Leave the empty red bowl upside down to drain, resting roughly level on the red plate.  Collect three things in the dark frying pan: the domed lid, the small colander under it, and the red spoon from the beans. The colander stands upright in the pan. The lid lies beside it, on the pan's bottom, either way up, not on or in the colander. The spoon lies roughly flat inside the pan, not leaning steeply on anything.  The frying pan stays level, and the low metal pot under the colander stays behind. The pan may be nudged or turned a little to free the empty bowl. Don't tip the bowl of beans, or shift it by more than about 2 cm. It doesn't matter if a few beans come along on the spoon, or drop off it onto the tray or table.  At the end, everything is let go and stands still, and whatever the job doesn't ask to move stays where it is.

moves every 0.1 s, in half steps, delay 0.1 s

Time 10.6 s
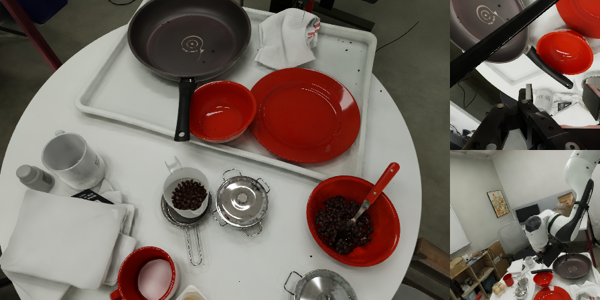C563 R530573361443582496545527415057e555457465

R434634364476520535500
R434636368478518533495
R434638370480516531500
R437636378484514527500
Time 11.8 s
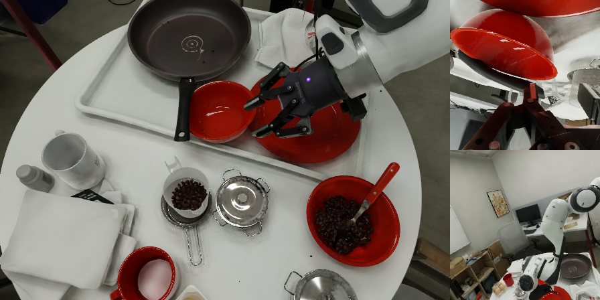C563 R512617328424564492526518405050e548500425

R493490490500500508500
R494494492
R496498494
R498500498
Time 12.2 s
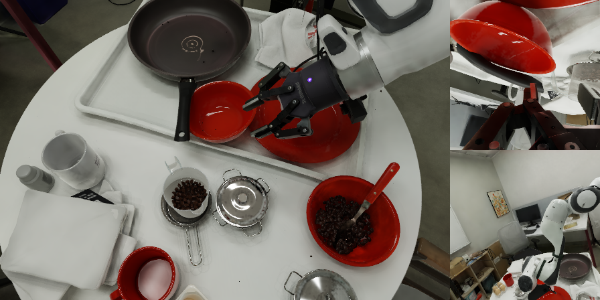C563 R512615327422562492525518405050e549500425

hold
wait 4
R486514499
R474528498
R454548495
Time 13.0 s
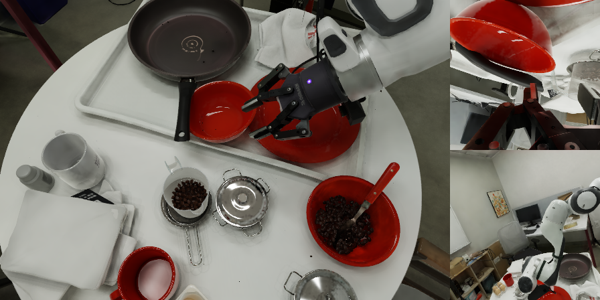C563 R510616327421561492525519405050e549502424

R442568493502498500500
R441574488
R443574485
R455558483498498494500
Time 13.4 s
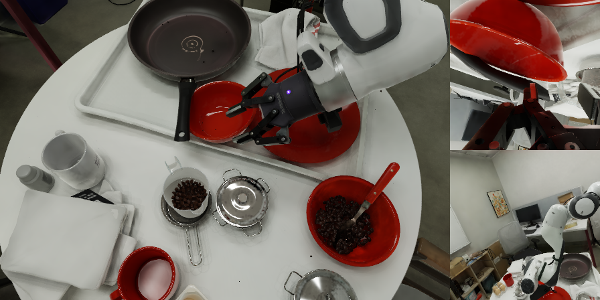C563 R502623327419559493524521405050e547507423

R465544482498498494500
R481528483498496494500
R493516484498496494500
R499512488500496494500
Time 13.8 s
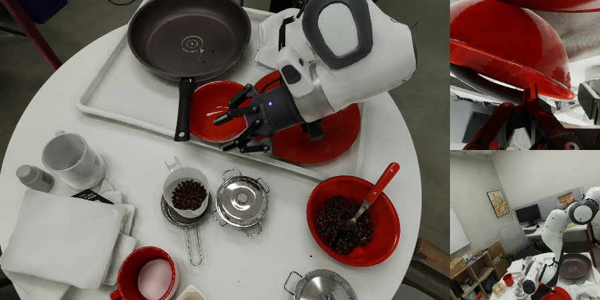C563 R497628326419558493523521405050e545513422

R501508490500496494500
R502508492500496494460
R502510492500496494460
R500508494500496494460
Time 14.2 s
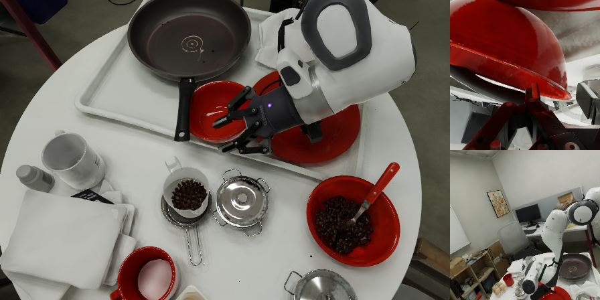C563 R497629325419559492524520405041e545513422

R498506498500498496463
R498504500500498496473
R500502500500500498483
R502500500500500498492
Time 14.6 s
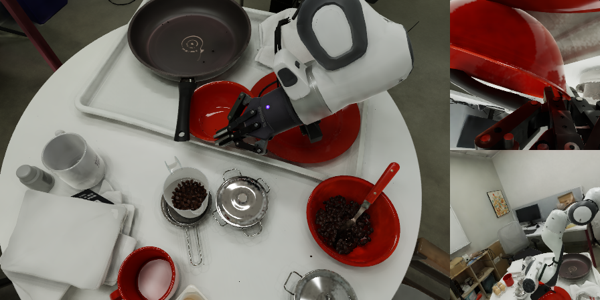C563 R497630325421560491525520405007e544513422

R502500502500500500493
R502500502500500500493
R502500502500500500493
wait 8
R502494498501500490493
R502488496501500480493
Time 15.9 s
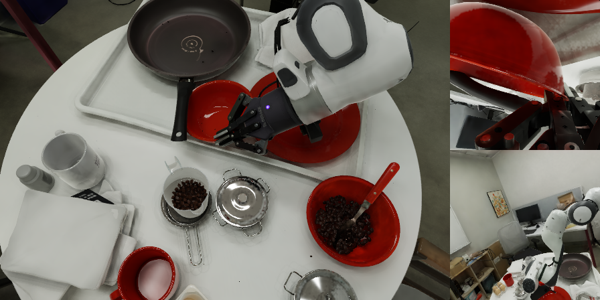C563 R497630325421561491526520405006e544513422

R513478491502500470493
R523470487500500462493
R547456483500500466493
R567446482500498474493
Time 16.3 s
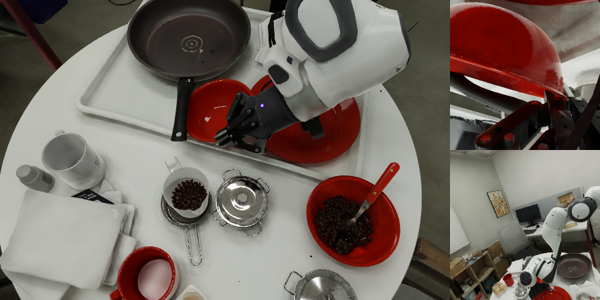C563 R498628324429570492527517405006e540511423

R585426493500500492493
R594408506502500506493
R577414519503502514493
R559422526505506516493
